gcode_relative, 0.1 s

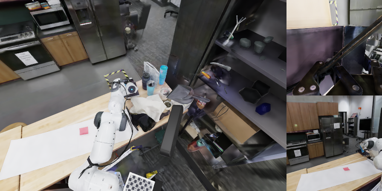R 668 -631 53, 71 -30 -64, 58 -25 77, 49. Camera -149 -203 1116, 45 -35 -82, -62 -78 0

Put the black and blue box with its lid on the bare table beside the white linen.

G91 G1 X-0.5 Y0.0 Z-0.5 A-0.2 B0.1 C0.1 S8.9
